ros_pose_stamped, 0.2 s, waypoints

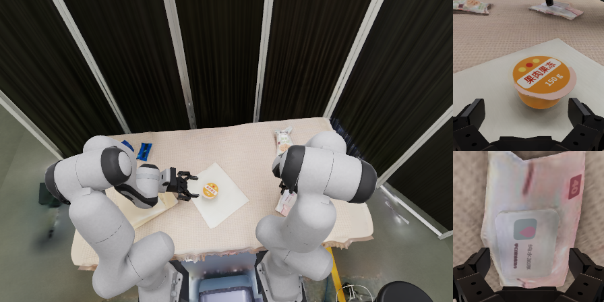R 288 -370 40, -21 16 -96, -62 -78 1, 79. L 384 76 58, 2 -88 -47, -100 -1 -2, 85. Camera -193 -41 1203, 56 -3 -83, -10 -99 -3
right_pose: {position: {x: 0.2883, y: -0.3697, z: 0.0399}, orientation: {x: -0.935, y: 0.328, z: 0.128, w: 0.042}}
right_gripper: {position: 0.0789}
left_pose: {position: {x: 0.3839, y: 0.0759, z: 0.0582}, orientation: {x: 0.605, y: -0.606, z: 0.372, w: 0.359}}
left_gripper: {position: 0.0847}

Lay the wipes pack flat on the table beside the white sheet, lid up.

right_pose: {position: {x: 0.2959, y: -0.3727, z: 0.0330}, orientation: {x: -0.934, y: 0.332, z: 0.124, w: 0.042}}
right_gripper: {position: 0.0790}
left_pose: {position: {x: 0.3738, y: 0.0531, z: 0.0949}, orientation: {x: 0.623, y: -0.617, z: 0.338, w: 0.341}}
